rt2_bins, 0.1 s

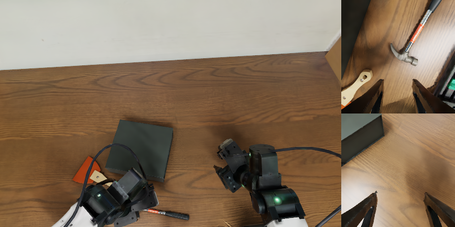R 229 -195 152, 57 30 -76, 54 -84 8, 60. L 130 108 87, 8 -11 -99, -97 -25 -5, 34. Camera 42 -17 870, 46 -3 -89, -7 -100 0

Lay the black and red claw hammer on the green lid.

0 128 119 128 130 137 103 87 125 116 124 131 132 106 143
